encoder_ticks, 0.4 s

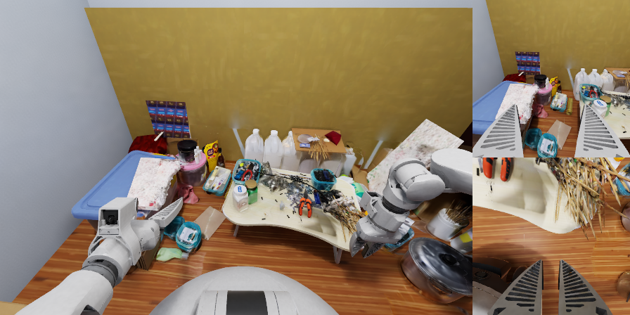R joints -16 -79 -50 -101 144 -61 -63, 373 -386 80, 0 0 -100, -12 -99 0, 29. L joints 107 -1 -6 -165 -4 39 -2, 406 250 285, 94 1 -35, 1 -100 0, 118. Base. Camera 40 23 713, 81 1 -59, 1 -100 0
1870,1144,1481,897,3687,1355,1334,29,3263,2039,1985,168,2007,2490,2021,118,0,0,2048

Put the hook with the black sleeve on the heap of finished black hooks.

1870,1144,1481,897,3688,1355,1334,30,3263,2039,1985,168,2007,2490,2021,118,20,2,2060
